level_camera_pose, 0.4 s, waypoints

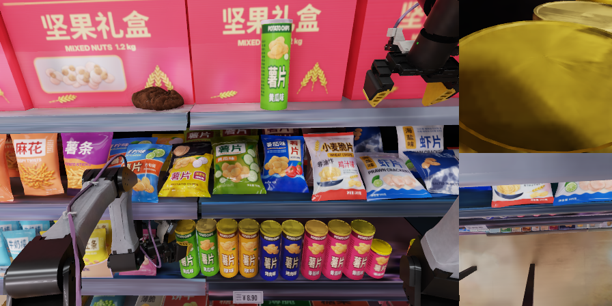R 340 109 498, 3 88 47, 100 0 -6, 93. L -174 611 668, 84 20 51, 52 -1 -86, 68. Camera 427, -1 40 92, 100 3 0
R585527374503588547600500494093 L457653417584520551552499414068

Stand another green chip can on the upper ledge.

L457653417584520551552499414061
